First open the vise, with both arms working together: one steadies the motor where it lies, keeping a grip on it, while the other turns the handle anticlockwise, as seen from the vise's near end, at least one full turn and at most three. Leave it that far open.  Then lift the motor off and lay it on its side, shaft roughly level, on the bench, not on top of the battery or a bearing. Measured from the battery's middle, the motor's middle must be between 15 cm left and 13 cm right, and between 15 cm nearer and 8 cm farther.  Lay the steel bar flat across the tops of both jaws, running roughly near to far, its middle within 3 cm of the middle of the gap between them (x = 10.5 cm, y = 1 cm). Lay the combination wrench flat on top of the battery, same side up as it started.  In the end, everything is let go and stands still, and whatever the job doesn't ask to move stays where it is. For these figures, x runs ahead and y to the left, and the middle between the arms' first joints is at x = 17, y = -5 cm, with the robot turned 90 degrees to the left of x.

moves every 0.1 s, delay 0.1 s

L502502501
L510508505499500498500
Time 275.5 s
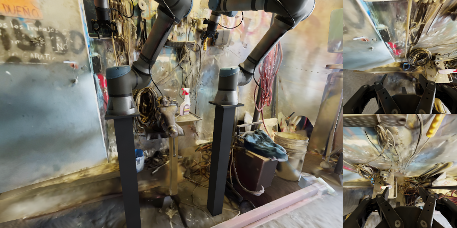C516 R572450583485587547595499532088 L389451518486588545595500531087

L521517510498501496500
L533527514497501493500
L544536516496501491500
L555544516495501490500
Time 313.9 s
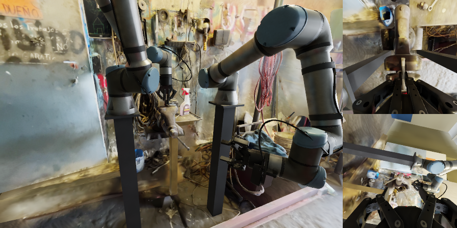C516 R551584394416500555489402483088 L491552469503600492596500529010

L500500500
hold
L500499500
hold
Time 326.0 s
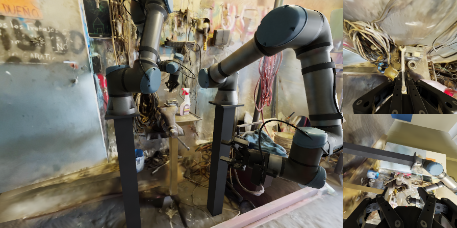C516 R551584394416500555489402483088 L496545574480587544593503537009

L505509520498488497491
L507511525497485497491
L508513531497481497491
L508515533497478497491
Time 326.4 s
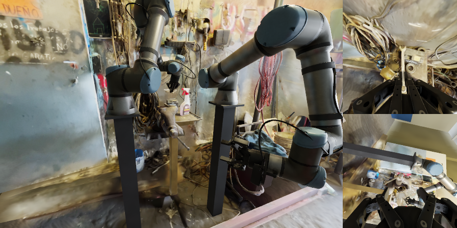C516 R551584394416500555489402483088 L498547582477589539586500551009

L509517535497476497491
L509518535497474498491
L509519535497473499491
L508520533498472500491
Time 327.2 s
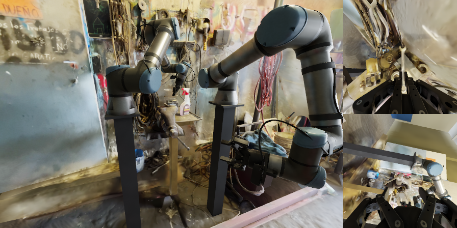C516 R551584394416500555489402483088 L503560606461591513536502593009

L504516517500475504491
L502515513501478505491
L501513510501480505491
L500511507501483505491
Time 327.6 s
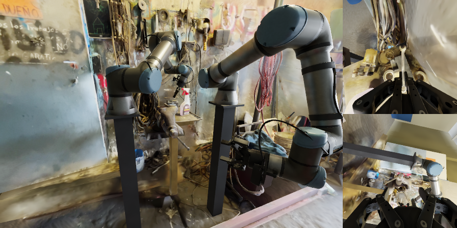C516 R551584394416500555489402483088 L504565612454589501506502600009

L501509504501486504491
L500508503501490503491
L500505501501493502491
L501503500
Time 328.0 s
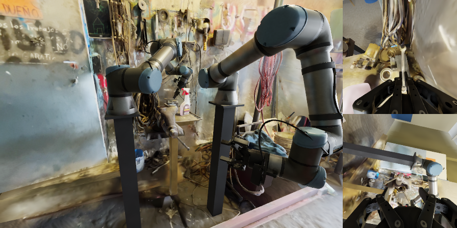C516 R551584394416500555489402483088 L504567614451587494489500599009

L500502499
L500502499
L501502499
hold
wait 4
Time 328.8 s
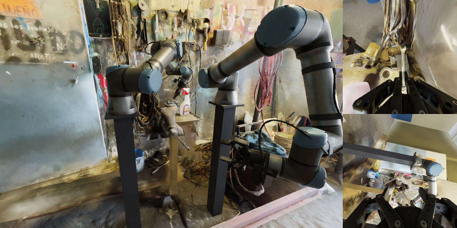C516 R551584394416500555489402483088 L504568614450587493487500599009

L500501500
L500502500
hold
L500501500
L500501500
L500502500
L500502500
L500502500
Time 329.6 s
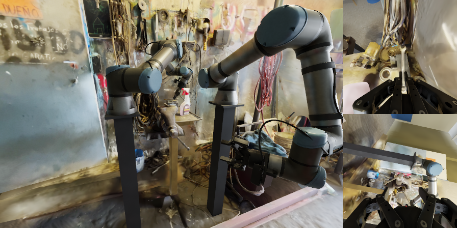C516 R551584394416500555489402483088 L504569614450587493487500599009

L500502500
L500502500
L500502500
hold
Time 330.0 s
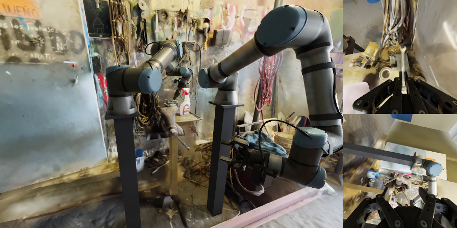C516 R551584394416500555489402483088 L504569614450587493487500599009

L500501500
L500502500
L500502500
L500502500
L500500500
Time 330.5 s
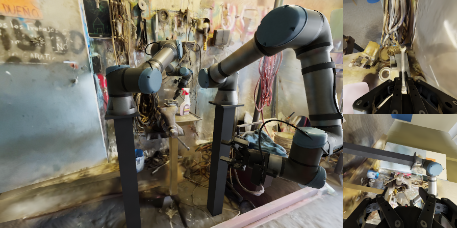C516 R551584394416500555489402483088 L504570614450587494487500599009

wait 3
L500500500500500500519
L500500500500500500519
L500500500500500500519
L500500500500500500508
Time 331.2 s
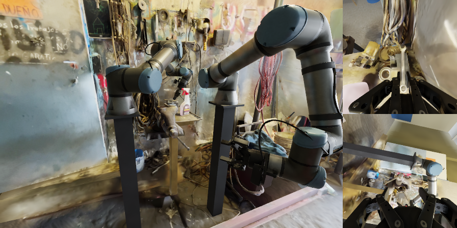C516 R551584394416500555489402483088 L504570614450587493487500599024

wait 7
L500494500
L500488500
L498470498500500500540
L497455496501500500540
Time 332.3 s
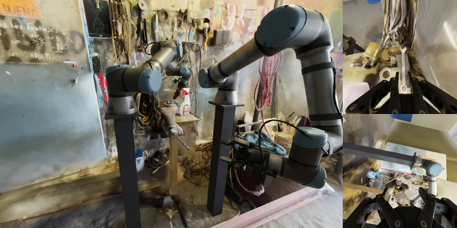C516 R551584394416500555489402483088 L504568614450586493487501599029

L493444489501500500540
L490442485500500500540
L492460489500500500531
L496481496500500500518
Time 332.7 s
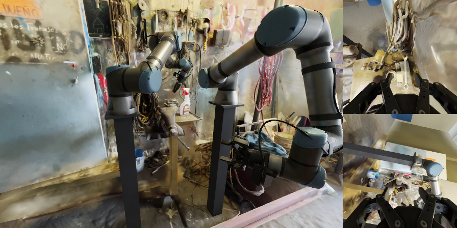C516 R551584394416500555489402483088 L502550610450586493487500599076

L499498500500500500505
hold
hold
hold
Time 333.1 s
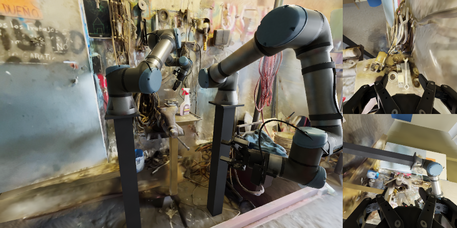C516 R551584394416500555489402483088 L502548609450586493487500599087

hold
hold
hold
hold
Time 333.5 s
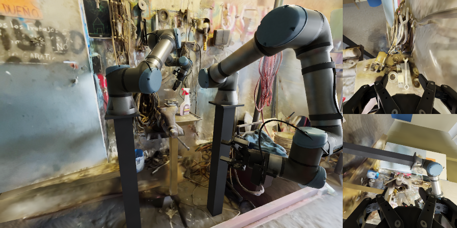C516 R551584394416500555489402483088 L502548609450586493487500599087

hold
hold
hold
hold
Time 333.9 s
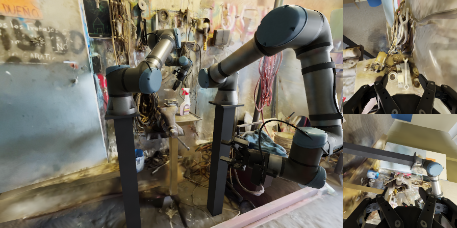C516 R551584394416500555489402483088 L502548609450586493487500599087

hold
hold
hold
hold
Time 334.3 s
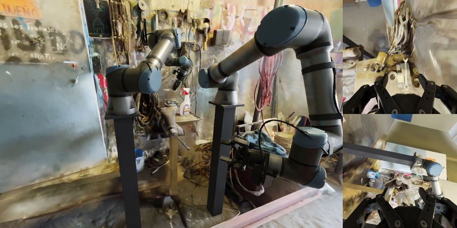C516 R551584394416500555489402483088 L502548609450586493487500599087

done
